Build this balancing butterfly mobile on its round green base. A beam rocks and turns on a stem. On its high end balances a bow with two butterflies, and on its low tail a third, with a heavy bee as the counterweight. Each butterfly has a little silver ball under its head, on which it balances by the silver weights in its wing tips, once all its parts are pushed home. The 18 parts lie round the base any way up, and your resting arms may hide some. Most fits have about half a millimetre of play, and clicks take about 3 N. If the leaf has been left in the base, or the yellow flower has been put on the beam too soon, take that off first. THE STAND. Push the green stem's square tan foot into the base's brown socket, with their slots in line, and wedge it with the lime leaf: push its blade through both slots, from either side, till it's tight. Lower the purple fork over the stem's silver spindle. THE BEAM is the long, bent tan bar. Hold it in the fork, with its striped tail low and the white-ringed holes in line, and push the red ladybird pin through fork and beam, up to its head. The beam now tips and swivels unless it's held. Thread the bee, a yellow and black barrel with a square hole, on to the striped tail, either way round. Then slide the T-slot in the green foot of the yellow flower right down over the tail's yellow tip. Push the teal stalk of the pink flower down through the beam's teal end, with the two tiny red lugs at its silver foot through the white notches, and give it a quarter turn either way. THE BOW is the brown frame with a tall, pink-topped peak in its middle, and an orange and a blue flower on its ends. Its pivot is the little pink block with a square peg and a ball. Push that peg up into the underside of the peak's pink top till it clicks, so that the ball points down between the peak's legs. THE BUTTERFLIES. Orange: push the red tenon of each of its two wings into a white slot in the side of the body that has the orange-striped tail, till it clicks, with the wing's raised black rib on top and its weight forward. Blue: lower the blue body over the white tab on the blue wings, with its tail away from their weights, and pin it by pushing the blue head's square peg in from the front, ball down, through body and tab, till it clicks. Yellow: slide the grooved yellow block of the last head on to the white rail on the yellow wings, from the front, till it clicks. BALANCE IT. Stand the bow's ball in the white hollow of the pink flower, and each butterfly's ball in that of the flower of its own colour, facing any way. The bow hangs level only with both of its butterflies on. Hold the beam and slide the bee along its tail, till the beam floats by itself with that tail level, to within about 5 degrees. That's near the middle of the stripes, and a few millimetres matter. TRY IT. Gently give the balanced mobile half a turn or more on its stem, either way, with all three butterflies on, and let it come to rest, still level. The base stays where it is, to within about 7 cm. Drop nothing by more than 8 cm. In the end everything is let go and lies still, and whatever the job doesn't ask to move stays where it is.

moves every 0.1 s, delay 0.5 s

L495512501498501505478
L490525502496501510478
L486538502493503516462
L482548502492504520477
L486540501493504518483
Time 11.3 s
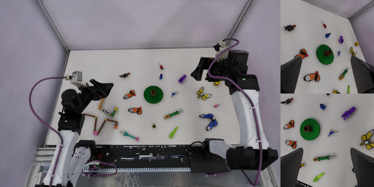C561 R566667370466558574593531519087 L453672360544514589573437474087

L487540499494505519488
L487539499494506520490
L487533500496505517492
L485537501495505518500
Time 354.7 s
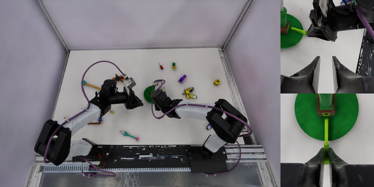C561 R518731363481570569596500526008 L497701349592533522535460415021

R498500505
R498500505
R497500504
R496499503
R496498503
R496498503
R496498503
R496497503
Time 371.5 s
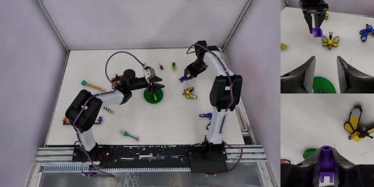C561 R564716396489598516552519417019 L527693375597504523523503403038

R489475490501508513490 L520504502512499494500
R491476494502506511490 L515503502510499496500
R491477493502506511490 L512497504508498496500
R491478494502506511490 L509493505506497497500
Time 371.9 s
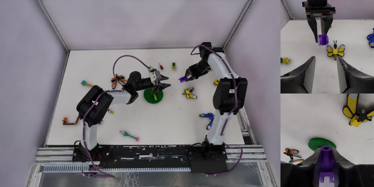C561 R561713390477596513540522411019 L537695378598493520521516404038

R492479494502506511490 L509493505504497498500
R492479495503506510490 L510496504503497499500
R491478497503506510490 L510500504502497500500
R491478497503506510490 L510503504501497500500
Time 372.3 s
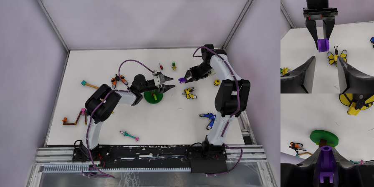C561 R560711388471595512533522408019 L542698377598489517519522404038

R492479500504504509490 L507506504500497501500
R494480502505503507490 L504507504499497501500
R495481504505502506490 L501507504499497502500
R496482505506501505490 L501507504499497502500
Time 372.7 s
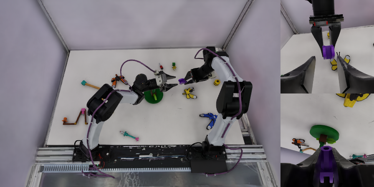C561 R559711384464593510526520405019 L545694378598485516520525405038

R496482505506501504490 L501506504499497501500
R496482504506501504490 L501506504499497501500
R496484504505501503490 L500506503499497501500
R497488502503500502490 L500505502
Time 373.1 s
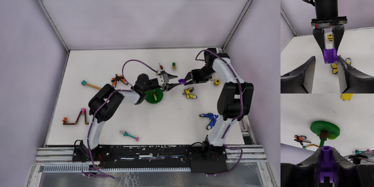C561 R558710383461592510523520405019 L546694378597485516520525405038

R499495502 L500502500
hold
R501501502
R501501502
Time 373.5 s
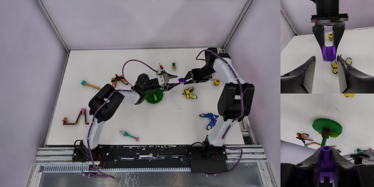C561 R558707384459590514521524405019 L547695379597486518521525406038

R501501502
R501501502
R501502501
R500503500
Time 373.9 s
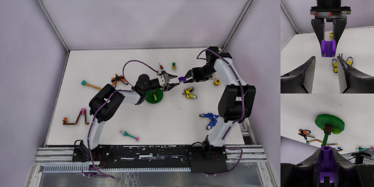C561 R557705384458590515521525406019 L547695379597486520523525406038

R500505499
R500505499
R500505499
R500504499
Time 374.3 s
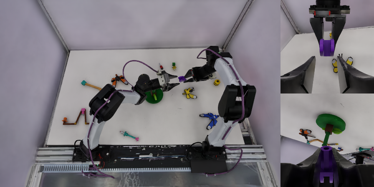C561 R557704384458589516521527406019 L547695379597486520523525406038

R500502499
hold
hold
hold
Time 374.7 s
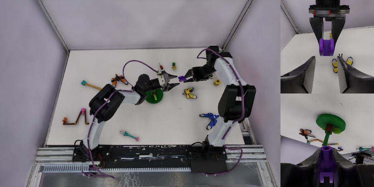C561 R557705384458589515521526406019 L547695379597486520523525406038

hold
hold
L506497500
L510496501501501501500
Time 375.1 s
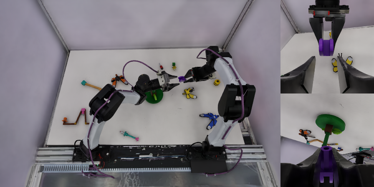C561 R557705384458590515521525406019 L547696379597486520523525406038

L512495502
L514494504
L513493506
L513496507
L513498507
L513498508
L511497508
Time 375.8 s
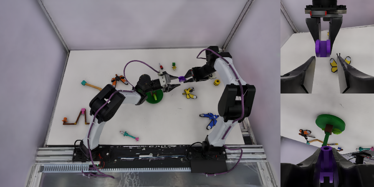C561 R557705384458590515521525406019 L549695378597487518521525405038

L508497508
L505498507
L504498507
L504497507
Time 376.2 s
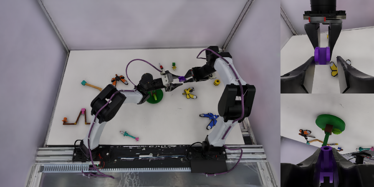C561 R557705384458590515521525406019 L552695378598488517520525405038

L503497506
L502498504
hold
hold
